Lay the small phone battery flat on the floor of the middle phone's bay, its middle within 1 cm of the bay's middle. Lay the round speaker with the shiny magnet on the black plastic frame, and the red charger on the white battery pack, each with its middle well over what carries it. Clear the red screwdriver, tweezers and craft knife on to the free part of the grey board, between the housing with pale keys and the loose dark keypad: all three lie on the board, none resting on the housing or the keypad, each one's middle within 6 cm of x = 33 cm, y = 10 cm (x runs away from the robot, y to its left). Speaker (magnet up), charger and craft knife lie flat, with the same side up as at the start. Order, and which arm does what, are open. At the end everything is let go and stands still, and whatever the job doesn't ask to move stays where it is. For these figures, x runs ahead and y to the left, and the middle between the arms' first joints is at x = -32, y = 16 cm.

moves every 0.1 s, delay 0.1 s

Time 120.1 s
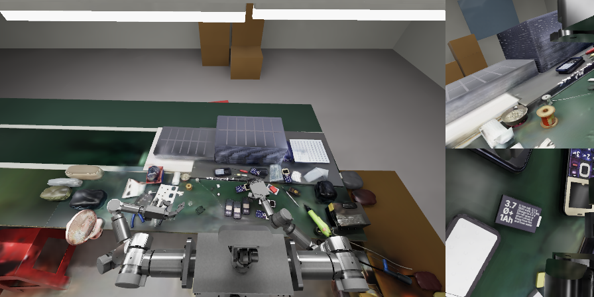C552 R549793384488599507474503403062e619774288 L408774362501535594600498499129e372762286

hold
hold
hold
hold
R503501501500501498500
R505502501500501497500
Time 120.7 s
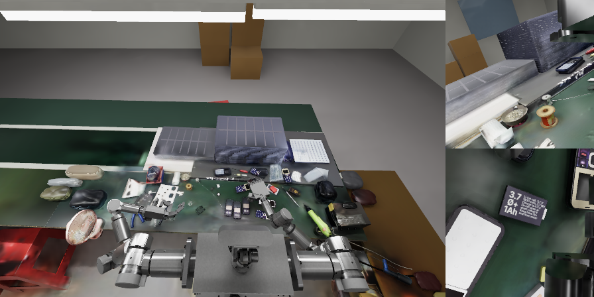C552 R550795384491599506474503403062e618775287 L408774362501535594600498499129e372762286

R512505502500502492500
R518507503500502488500
R515509503500502490500
R512511502500502492500
R509513501500501495500
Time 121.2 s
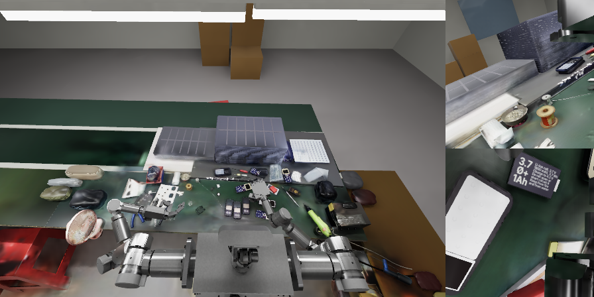C552 R556798386506600506472507404062e619774288 L408774362501535594600498499129e372762286

R506514501500500497500
R503511501e496502492
R501507500e494502492
R500506500
R500505500
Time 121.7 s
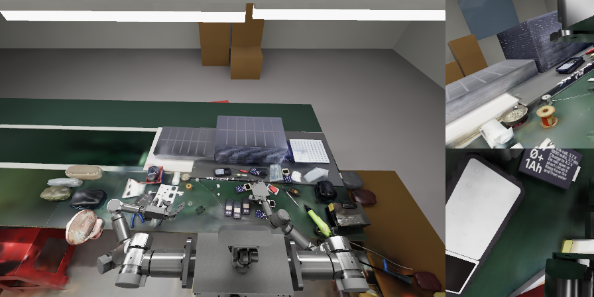C552 R558804386511599506472508404062e618775286 L408774362501535594600498499129e372762286

R500505500500500500494
R501504500500500500494
R501503500500500500492
R500504500500500500494
R500503500500501500492
